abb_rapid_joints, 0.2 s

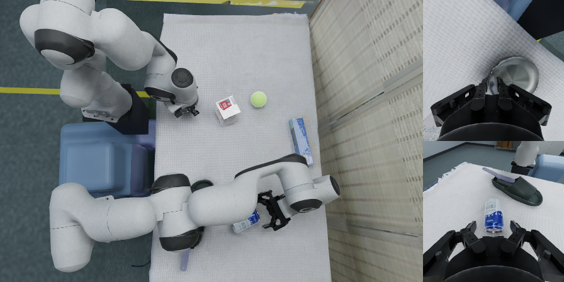R joints 8 66 -1 -48 -13 70 117, 604 -235 79, -64 -31 -70, -43 90 0, 84. L joints -11 3 4 -168 1 170 92, 325 215 30, -1 1 -100, -59 81 1, 21. Camera 426 -173 1243, 0 19 -98, 100 -1 -1
T_ROB_R: MoveAbsJ [8.0,65.5,-0.9,-47.7,-13.0,70.2,117.0], vmax, fine, tool0;
T_ROB_R: g_MoveTo 84.1;
T_ROB_L: MoveAbsJ [-10.7,2.6,4.4,-167.7,0.7,169.8,91.8], vmax, fine, tool0;
T_ROB_L: g_MoveTo 21.4;

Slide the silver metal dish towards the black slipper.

T_ROB_R: MoveAbsJ [7.9,64.4,-0.9,-50.5,-13.0,72.0,117.3], vmax, fine, tool0;
T_ROB_L: MoveAbsJ [-10.5,5.0,3.5,-166.5,-3.1,171.4,95.0], vmax, fine, tool0;
T_ROB_L: g_MoveTo 0.1;
